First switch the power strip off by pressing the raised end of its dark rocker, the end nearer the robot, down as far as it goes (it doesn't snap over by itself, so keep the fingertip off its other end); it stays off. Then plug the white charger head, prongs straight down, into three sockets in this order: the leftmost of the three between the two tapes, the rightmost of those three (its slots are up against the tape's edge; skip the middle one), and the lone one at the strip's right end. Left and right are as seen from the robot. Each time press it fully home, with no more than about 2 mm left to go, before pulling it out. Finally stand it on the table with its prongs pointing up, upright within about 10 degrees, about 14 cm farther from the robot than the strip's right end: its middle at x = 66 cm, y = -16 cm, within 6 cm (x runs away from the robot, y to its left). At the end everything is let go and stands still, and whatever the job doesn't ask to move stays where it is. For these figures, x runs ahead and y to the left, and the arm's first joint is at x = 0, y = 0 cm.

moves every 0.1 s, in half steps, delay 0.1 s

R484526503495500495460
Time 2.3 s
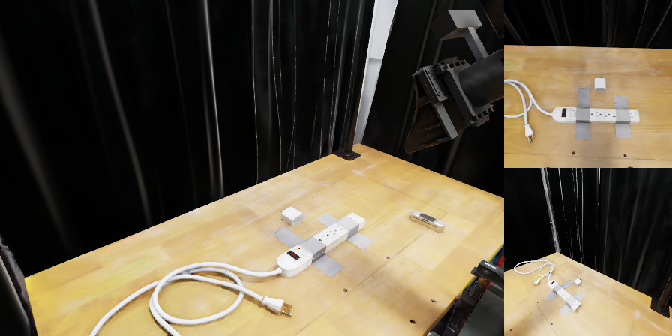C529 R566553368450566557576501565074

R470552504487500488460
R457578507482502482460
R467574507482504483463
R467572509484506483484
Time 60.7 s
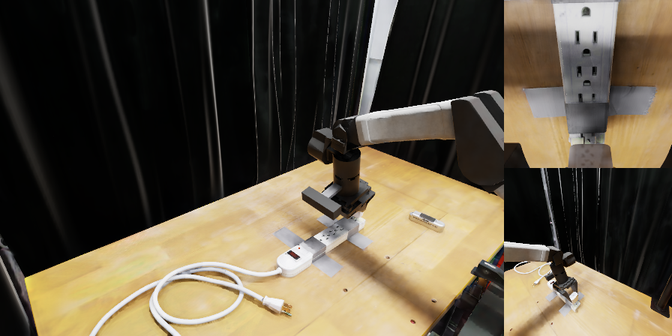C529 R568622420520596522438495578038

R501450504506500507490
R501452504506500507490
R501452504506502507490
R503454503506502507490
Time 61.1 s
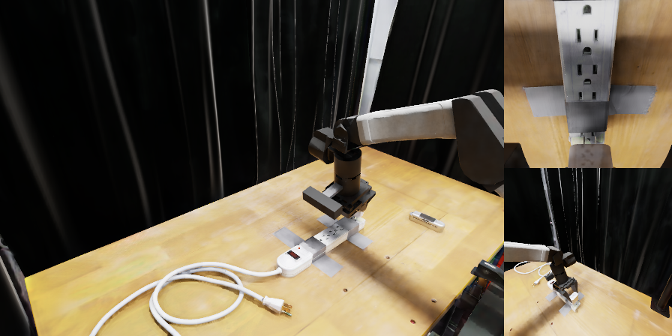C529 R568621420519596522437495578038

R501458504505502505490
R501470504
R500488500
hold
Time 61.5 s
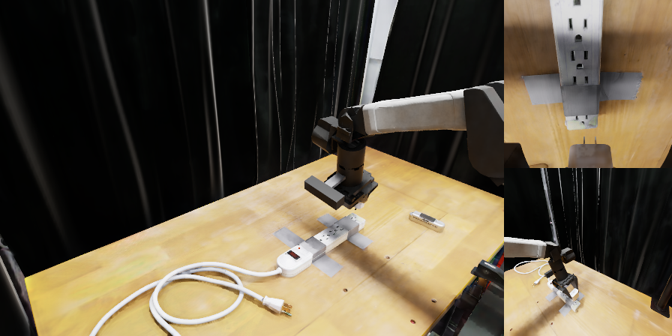C529 R568616421516595525438490578038

hold
hold
hold
hold
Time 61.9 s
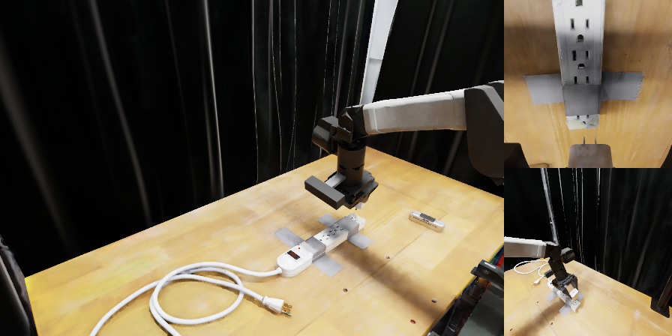C529 R568616421517596524438491578038

R498510502
R497516503
R498524500
R500530498498500498490
R501538496
R504544491493500495490
R506544489493500495490
R508548488490500494490
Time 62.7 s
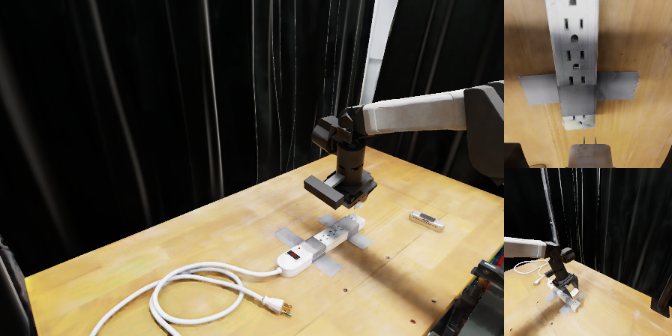C529 R568616422516595526438489578038

R509552486490500494490
R509556486489500494490
R509562484488500492490
R509562486488500492490
R511560485488500492490
R510552488490500494490
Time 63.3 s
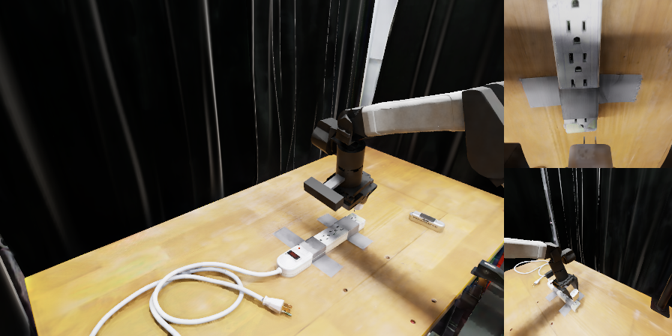C529 R568617421516596525438491578038

R508546488492500493490
R508546488492500493490
R508546488492500493490
R508542490492500493490
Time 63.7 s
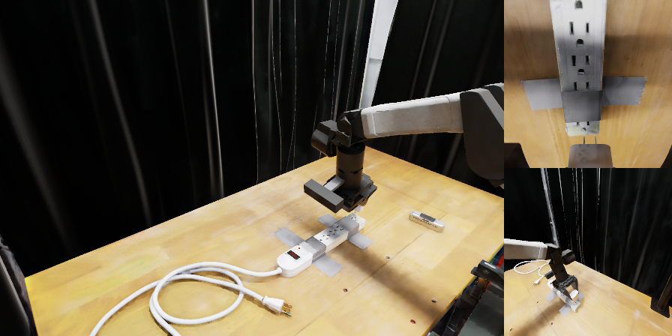C529 R568619421517596523438492578038

R507530492495500495490
R503514495
hold
hold
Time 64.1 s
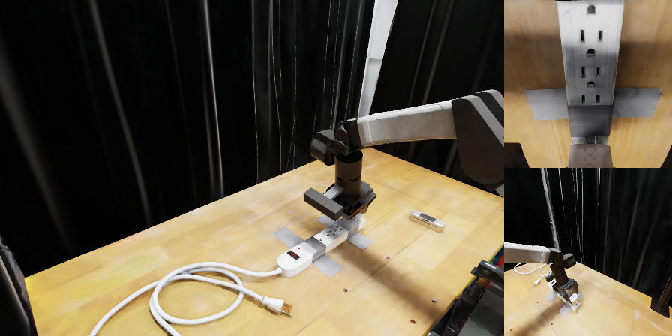C529 R569623420519596521438495578038

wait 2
R500508502
R497518505
R496540493495500497490
R498560480489500494490
R500558480489500496490
